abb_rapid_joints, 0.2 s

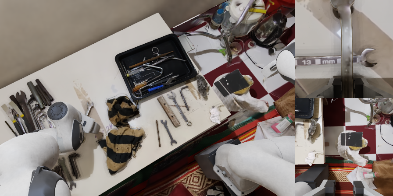R joints -22 -40 -27 -158 -20 119 15, 219 -573 297, -1 0 -100, -6 -100 0, 23. L joints -9 28 -4 -136 8 164 73, 477 197 26, 0 0 -100, -75 -66 -1, 14. Camera 170 18 1015, 26 -15 -95, -50 -87 0
T_ROB_R: MoveAbsJ [-21.8,-39.5,-26.8,-158.0,-19.6,119.3,15.3], vmax, fine, tool0;
T_ROB_R: g_MoveTo 22.8;
T_ROB_L: MoveAbsJ [-9.1,28.0,-4.2,-136.4,8.4,164.4,72.8], vmax, fine, tool0;
T_ROB_L: g_MoveTo 13.9;

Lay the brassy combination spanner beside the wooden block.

T_ROB_R: g_MoveTo 22.9;
T_ROB_L: MoveAbsJ [-6.9,16.8,-7.7,-139.3,5.6,155.9,73.9], vmax, fine, tool0;
T_ROB_L: g_MoveTo 0.0;
